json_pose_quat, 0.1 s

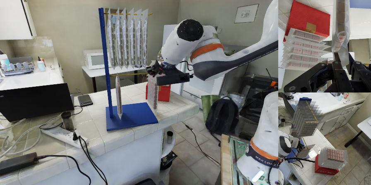R 529 32 257, 53 -58 -61, 72 70 -3, 16. Camera 264 652 466, 46 -78 -42, -86 -51 0
{"arm": {"position": [0.529, 0.032, 0.257], "rotation": [0.398, 0.342, 0.831, -0.185], "gripper": 0.016}}

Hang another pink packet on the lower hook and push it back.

{"arm": {"position": [0.524, 0.033, 0.257], "rotation": [0.495, 0.326, 0.778, -0.208]}}
